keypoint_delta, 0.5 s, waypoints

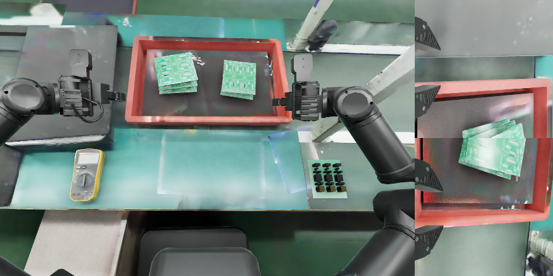R 318 717 408, 11 88 47, 99 -13 2, 52. L -291 721 407, -1 90 43, 100 0 2, 53. Camera 869, 5 94 35, 100 -5 0

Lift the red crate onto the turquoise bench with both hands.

R533542629507500500498499501 L539538614493497509502496508
